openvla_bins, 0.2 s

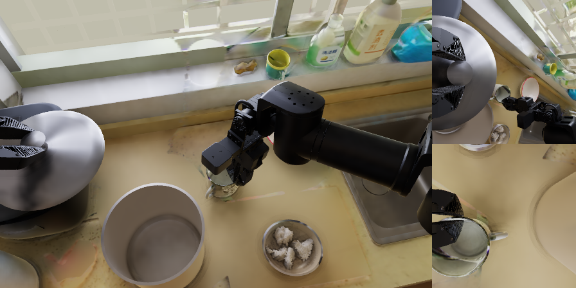R 54 95 816, -11 61 78, -69 -61 38, 5. L -303 -2 528, 59 2 81, 58 69 -44, 36. Camera 821, 0 -53 -85

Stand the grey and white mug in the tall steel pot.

128 121 114 126 127 125 0 128 128 128 128 128 128 64
